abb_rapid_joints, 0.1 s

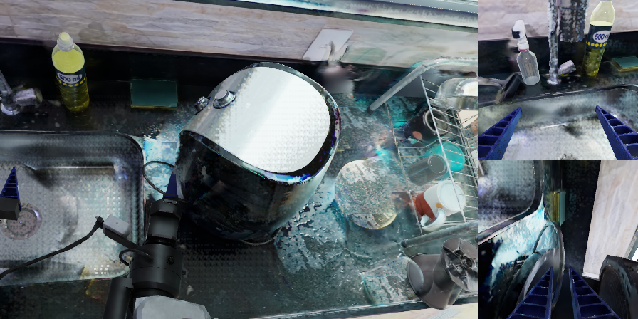R joints -21 -24 62 -119 52 89 -104, 414 -118 83, 94 -14 -30, 30 -2 95, 24. L joints 12 11 -1 -133 16 39 94, 438 214 103, 95 -15 -28, -16 -99 1, 103. Camera 146 -19 866, 36 -28 -89, -11 -96 26
T_ROB_R: MoveAbsJ [-21.4,-24.2,62.2,-119.3,52.2,89.1,-104.0], vmax, fine, tool0;
T_ROB_R: g_MoveTo 23.9;
T_ROB_L: MoveAbsJ [12.2,11.4,-0.8,-132.8,16.3,39.0,94.0], vmax, fine, tool0;
T_ROB_L: g_MoveTo 103.4;

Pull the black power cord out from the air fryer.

T_ROB_R: MoveAbsJ [-21.0,-24.3,62.4,-119.7,52.7,89.2,-104.1], vmax, fine, tool0;
T_ROB_R: g_MoveTo 24.4;
